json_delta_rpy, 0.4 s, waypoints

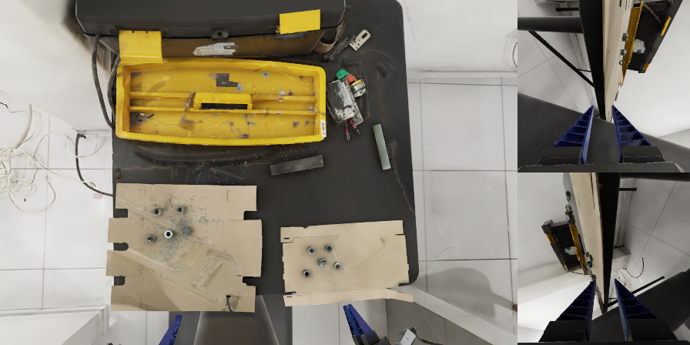R 17 -304 7, 86 35 -37, -39 -3 -92, 37. L 4 122 4, 88 -37 -29, 31 0 95, 37. Camera 304 5 851, 6 -9 -99, 0 -100 9

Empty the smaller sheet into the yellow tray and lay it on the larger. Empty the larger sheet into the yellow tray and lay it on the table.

{"right": {"position": {"x": 13.0, "y": 3.7, "z": -0.8}, "rotation": {"roll": 0.1, "pitch": -0.7, "yaw": -0.1}, "grip": 0.29}, "left": {"position": {"x": 12.5, "y": -2.3, "z": 0.4}, "rotation": {"roll": 0.0, "pitch": -1.0, "yaw": -0.1}, "grip": 0.29}}
